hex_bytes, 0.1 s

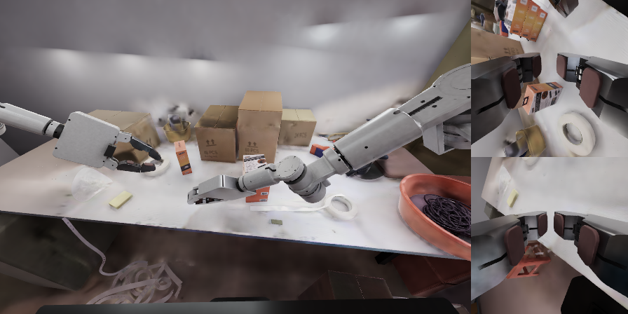R -187 549 411, -69 66 30, 72 62 30, 23. L -338 418 503, 72 65 24, -49 72 -48, 38. Base. Camera 638, -1 62 79, 100 2 0

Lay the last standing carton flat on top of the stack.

7F77FC8087FF8027F1C287E780C7E080D7F37FDA54800800800
